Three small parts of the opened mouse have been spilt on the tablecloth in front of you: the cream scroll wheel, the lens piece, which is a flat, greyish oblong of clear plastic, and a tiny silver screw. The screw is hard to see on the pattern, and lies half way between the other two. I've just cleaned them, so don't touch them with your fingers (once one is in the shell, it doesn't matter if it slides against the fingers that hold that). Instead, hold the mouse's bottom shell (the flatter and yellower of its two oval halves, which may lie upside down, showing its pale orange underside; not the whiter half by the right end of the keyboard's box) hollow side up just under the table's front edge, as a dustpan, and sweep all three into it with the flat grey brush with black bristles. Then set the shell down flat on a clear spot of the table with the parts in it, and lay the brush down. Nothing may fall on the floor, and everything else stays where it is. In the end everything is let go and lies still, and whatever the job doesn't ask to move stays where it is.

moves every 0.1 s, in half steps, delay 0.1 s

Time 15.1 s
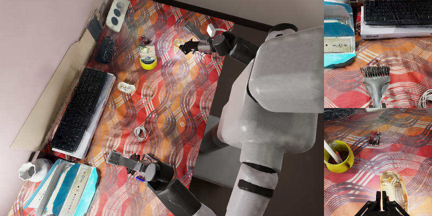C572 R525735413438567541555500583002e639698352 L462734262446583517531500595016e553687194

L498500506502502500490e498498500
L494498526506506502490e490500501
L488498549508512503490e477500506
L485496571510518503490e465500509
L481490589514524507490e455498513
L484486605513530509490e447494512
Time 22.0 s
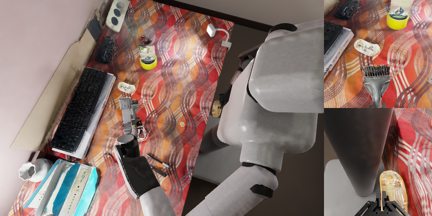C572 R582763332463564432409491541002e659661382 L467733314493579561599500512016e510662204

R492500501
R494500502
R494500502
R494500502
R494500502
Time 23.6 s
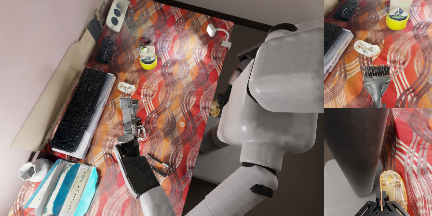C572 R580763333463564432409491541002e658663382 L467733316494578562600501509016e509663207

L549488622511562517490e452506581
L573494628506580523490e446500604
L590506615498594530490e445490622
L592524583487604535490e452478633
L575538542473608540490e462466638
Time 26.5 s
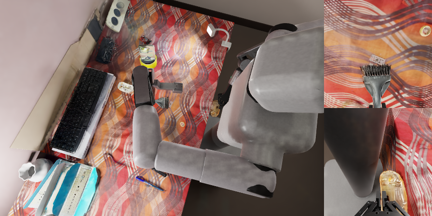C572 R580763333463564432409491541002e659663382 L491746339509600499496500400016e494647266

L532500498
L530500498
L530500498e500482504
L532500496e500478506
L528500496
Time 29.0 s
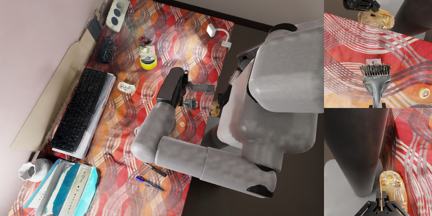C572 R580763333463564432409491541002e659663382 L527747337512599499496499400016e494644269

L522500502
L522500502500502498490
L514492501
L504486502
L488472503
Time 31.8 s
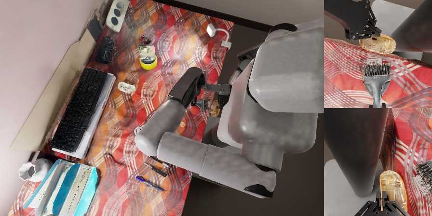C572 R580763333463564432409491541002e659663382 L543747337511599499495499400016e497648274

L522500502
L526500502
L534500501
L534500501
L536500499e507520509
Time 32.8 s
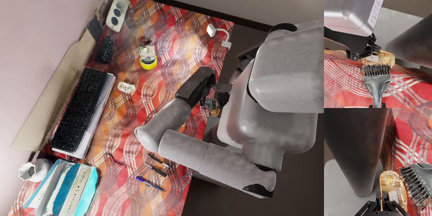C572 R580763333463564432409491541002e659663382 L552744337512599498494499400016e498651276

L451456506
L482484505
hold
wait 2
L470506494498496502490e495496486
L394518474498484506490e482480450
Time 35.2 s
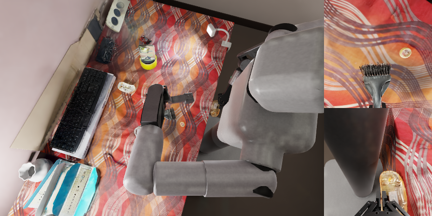C572 R580763333463564432409491541002e659663382 L500746320501600500522500403016e491639249

L533504509
L531502508e501498514
L533502509502500496490
L524502504
L522502504
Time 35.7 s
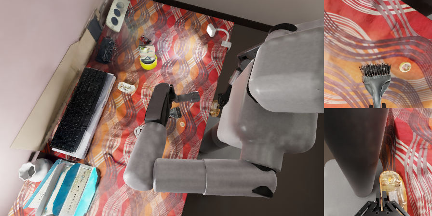C572 R580763333463564432409491541002e659663382 L507746321504600501522500402016e491639252

L530502506
L535502509500500496490
L535502509
L531502508500500496490
L533502509
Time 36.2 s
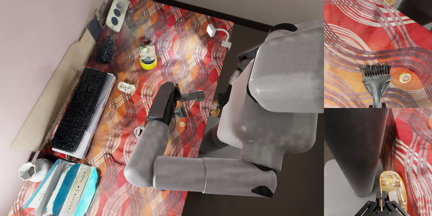C572 R580763333463564432409491541002e659663382 L513747323505600501522499403016e491641254

L523502508
L525502508502502496490
L527502508
L532502506
L530500506500500496490
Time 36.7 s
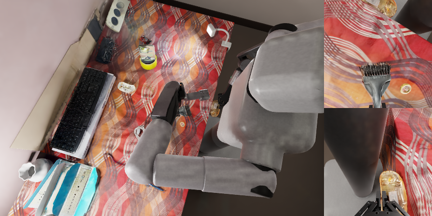C572 R580763333463564432409491541002e659663382 L519748324507600501522500402016e491642255

L528500506
L523502508
L524502506500500496490
L522500506
L516500505
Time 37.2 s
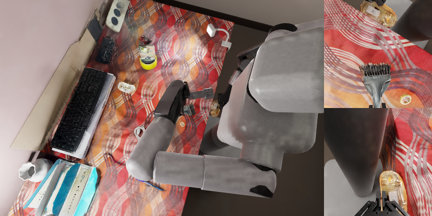C572 R580763333463564432409491541002e659663382 L525748325509600501522499402016e492644257

L508496503
L500490500
L486476497
L474464496502500502490
L480474499
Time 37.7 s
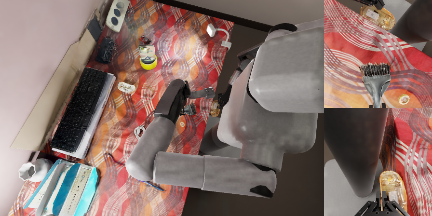C572 R580763333463564432409491541002e659663382 L525745325510600501522499402016e492643257

L494490500
hold
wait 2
L502510500498502502490
L504522500
L504528500498504502490
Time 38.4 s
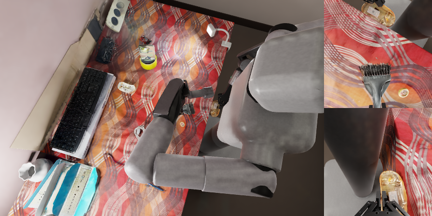C572 R580763333463564432409491541002e659663382 L523744325508600502521500402016e491641256

L508522501
L512516503
L520510503
L526506506500500498490
L532504506
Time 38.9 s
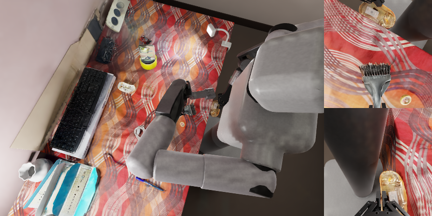C572 R580763333463564432409491541002e659663382 L526748326508600501520499402016e492644259

L533504509500500496490
L535502509
L533502509502500496490
L533502509
L532502506
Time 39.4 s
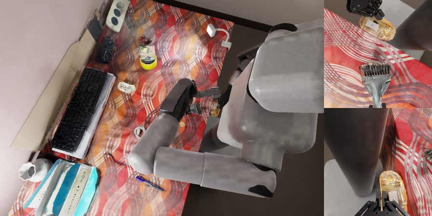C572 R580763333463564432409491541002e659663382 L533748327510599501520499402016e493646262

L533500509
L533502509e505524510
L533502509e505526508
L536502507500500496490
L524500504
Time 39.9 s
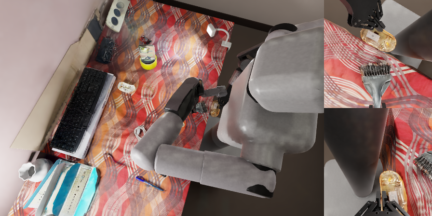C572 R580763333463564432409491541002e659663382 L540749329511599502520499402016e494651264

L522500506
L528500506
L535500509
L533500509
L533500509e511526513
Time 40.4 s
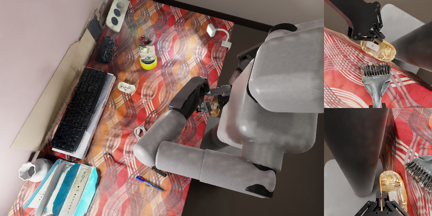C572 R580763333463564432409491541002e659663382 L547749330512599502520499402016e495653267

L533500509e511528513
L528500504
L512486503
L498472502
L468448496
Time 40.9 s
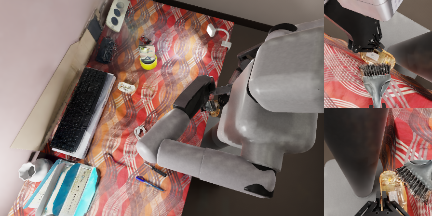C572 R580763333463564432409491541002e659663382 L552747331512599501520499402016e496656269

L441436490
L452456496
L482484501
hold
hold
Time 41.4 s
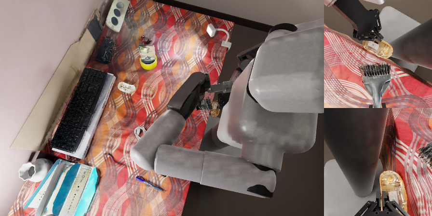C572 R580763333463564432409491541002e659663382 L544738330512599502520499402016e493648263

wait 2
L492502495500496500490e498498494
L473506480500486500490e494496471
L447512458498472502490e489490439
L427514434498460502490e487486411
L414514415498452502490e492482389
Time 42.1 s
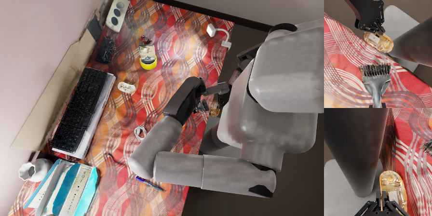C572 R580763333463564432409491541002e659663382 L538740324512599503533499406016e492647255

L411512399496446504490e501480374
L416510391496444506490e512480371
L430506388496446504490e524480373
L444502394496450504490e533482382
L459500407496456504490e536484400
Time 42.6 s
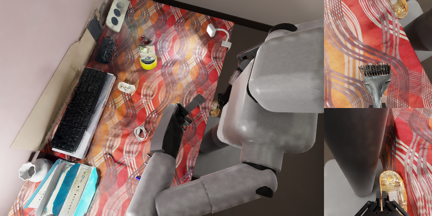C572 R580763333463564432409491541002e659663382 L519742300507600505572499431016e494643226

L475500428498466504490e532488426
L485500455498480502490e522492453
L496500480498492500490e509496481
L498500494
hold
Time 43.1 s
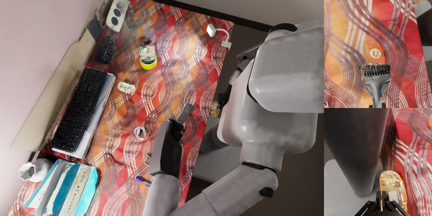C572 R580763333463564432409491541002e659663382 L514742287505600505585499447016e499641213

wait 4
L500512502
L502524504502500502490
L506530504
L508522503
L506514506
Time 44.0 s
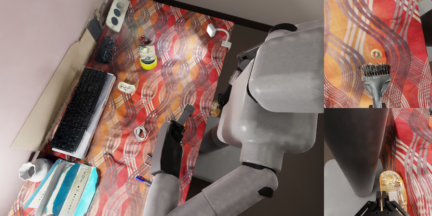C572 R580763333463564432409491541002e659663382 L515746288503600505585500447016e499643214

L505512510e488500521
L508508521500506500490e483494533
L508502527500510500490
L508500533500512500490
L508500533500512500490
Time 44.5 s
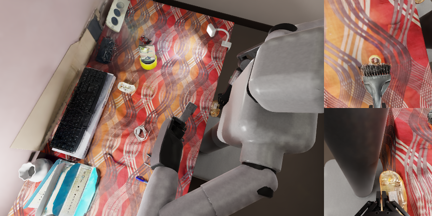C572 R580763333463564432409491541002e659663382 L516748291504600505583499444016e496643219

L507500535502512500490
L505500535502512500490
L506500531502512500490e487482541
L506498531502512500490e487480543
L506500527500514500490
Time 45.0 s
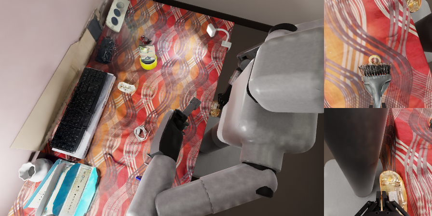C572 R580763333463564432409491541002e659663382 L519748299505600505577500436016e493643228

L510500529500514500490
L512502529502514500490
L512500531502512500490
L510500531500512498490
L506500525500510498490
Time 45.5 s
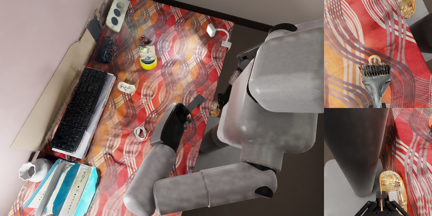C572 R580763333463564432409491541002e659663382 L521748305506600505569499428016e491641237

L506500525502510500490
L512500525502512500490
L516500529502514500490e497488542
L516500531502514500490e499486542
L514500529502514500490
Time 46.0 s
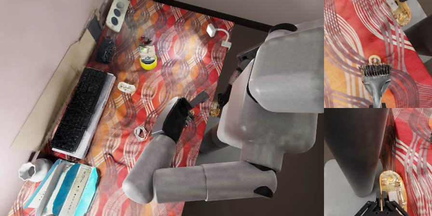C572 R580763333463564432409491541002e659663382 L524748311507600505562500422016e491640245

L514502527500512498490
L509502519500508500490
L510500521502510500490
L516500523502512498490
L518500527502514498490
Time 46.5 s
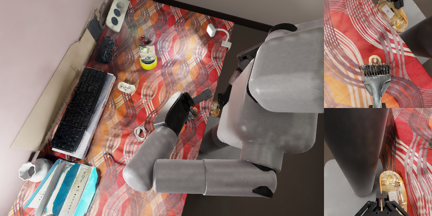C572 R580763333463564432409491541002e659663382 L528748316508600505554500416016e491639252

L518500527502514498490
L518500527500512498490
L516500525500512500490
L514498523502510500490
L503496518502514500490
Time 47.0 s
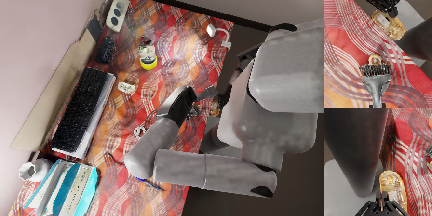C572 R580763333463564432409491541002e659663382 L532749321510599504545499411016e492639259

L491494517502518500490
L483494515500518502490
L483496511500516502490
L489498509500512502490
L481480515500522502490
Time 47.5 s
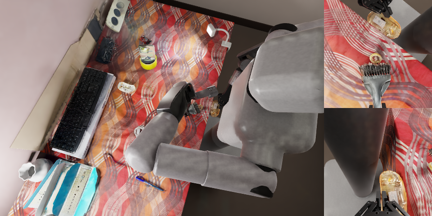C572 R580763333463564432409491541002e659663382 L530747325510599504533500406016e492635263

L472460526500534502490e505470512
L472470522500522504490e504482506
L491488513
L504498504
L504500504
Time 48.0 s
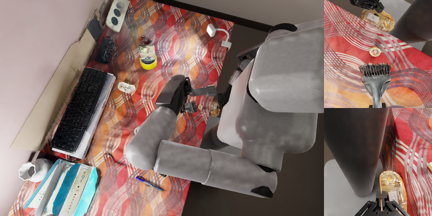C572 R580763333463564432409491541002e659663382 L526743327510600501518499402016e493631264

L502500504
hold
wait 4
L504510504500504500490
L507520509500508498490
L509528509500510498490
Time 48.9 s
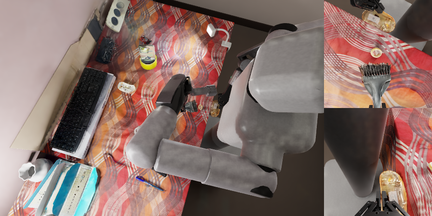C572 R580763333463564432409491541002e659663382 L527743329510599502515500401016e493632265

L504522504500508500490
L508516501e498528498
L512512501500500498490e496532494
L524508502
L526504502
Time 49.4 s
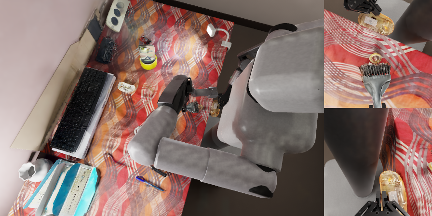C572 R580763333463564432409491541002e659663382 L529748330511599501511500401016e494637267

L530502502500500496490
L536502503e500528500
L530502504e500530498
L534502503
L532500502
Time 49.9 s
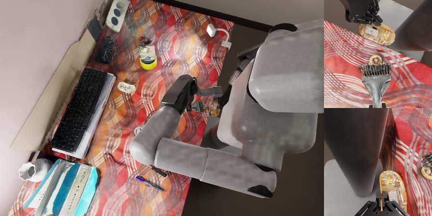C572 R580763333463564432409491541002e659663382 L536748331513599501511500401016e494642268

L534500503
L534500505
L534500503e504528502
L522500502e500528494
L526500500
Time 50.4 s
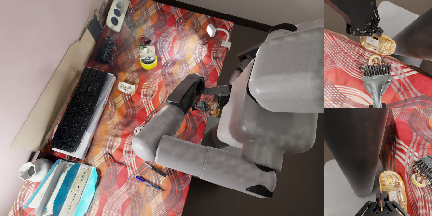C572 R580763333463564432409491541002e659663382 L543749332512599501511500401016e495646270

L524500502
L532500502
L534500503
L534498503e506528502
L522498502e504528496
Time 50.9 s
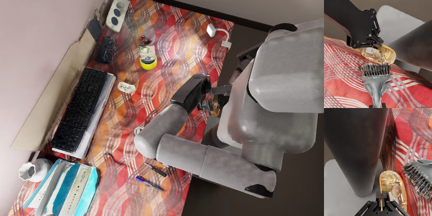C572 R580763333463564432409491541002e659663382 L549749333512599501511500401016e496649272

L512490499
L496482498
L466458495
L440438494
L452456498
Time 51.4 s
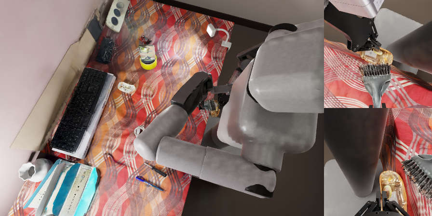C572 R580763333463564432409491541002e659663382 L548743332514599501510499401016e495649270

L480484500
hold
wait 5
R504488498502498500499 L493506491500500494490
R508478497504498500499 L487510485501498492490
R508480497 L487510487500496494490
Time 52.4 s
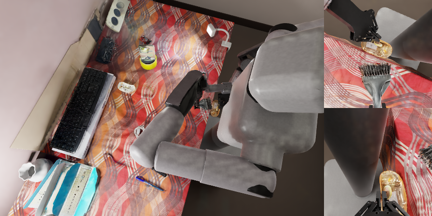C572 R580762333463564433409491541002e659661382 L543740331515599502511500401016e493645265

R506480498 L491508491
R504476500 L491508491500498496490
R502470498 L489510489500498494490
R504480498 L491508491
R504480498 L489508491500498496490
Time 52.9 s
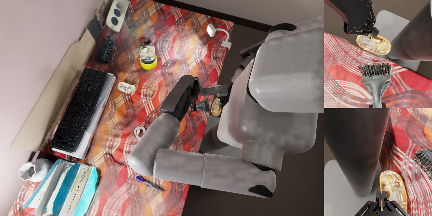C572 R580756332463565433409490541002e661656382 L541741328519598502512500401016e492646260

R502474500 L489508491500498494490
R502470500e513482483 L485510489
R502480498e514492477 L490508493
R492486503 L489508491500498496490
R483486509 L485510487501498492490
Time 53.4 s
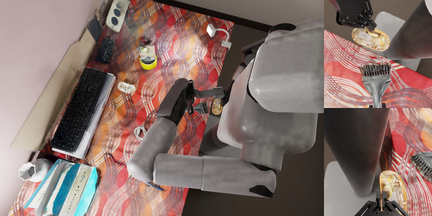C572 R580751333464565433409490540002e662653380 L539743326523597503513500401016e492647256

R485488507 L485512489500498494490
R483494509e501516490 L485512487500498494490
R479498510e499524488 L483512485501498492490
R469500516502502500499 L477516482501496492490e498498476
R471502516 L479516482501496492490
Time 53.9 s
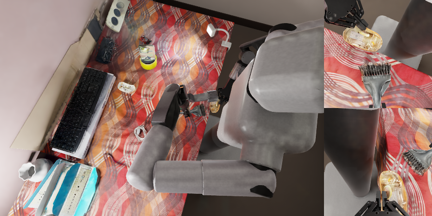C572 R576749335464565433409491540002e662656380 L535745323530595504513500401016e491648250

R483500509 L483510487
R485500509500498498499 L483508489500496496490
R481502511 L485510487500498494490
R473502514e488528505 L479516482501496492490
R475502512e488528503 L483516483501496492490
